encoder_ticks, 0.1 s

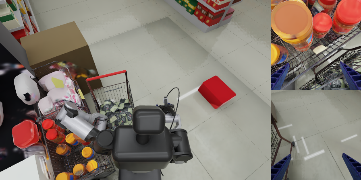R joints 2 -9 0 -120 -13 57 -94, 434 -231 211, 79 10 -60, 13 -99 1, 103. L joints 86 138 47 -144 42 79 -96, 188 413 237, 11 56 -82, 99 -7 9, 103. Camera -167 39 1485, 51 -1 -86, -1 -100 0
2075,1945,2053,685,1905,2696,974,103,3031,3615,2579,407,2528,2945,954,103

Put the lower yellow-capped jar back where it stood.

2075,1945,2053,685,1905,2696,974,103,3013,3544,2577,431,2613,2966,951,103
